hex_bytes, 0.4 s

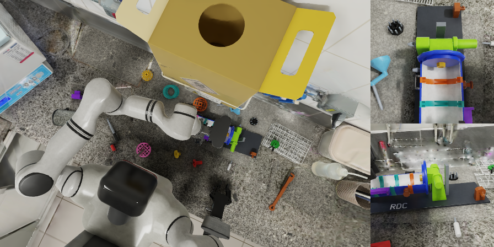R 161 897 -164, 34 50 80, 92 1 -40, 26. L 72 830 43, 24 97 -9, -33 0 -94, 24. Camera 933, 0 99 11, 100 0 0

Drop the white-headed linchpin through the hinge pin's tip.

7D77FA8097D07F77C79528008008008008008009A7
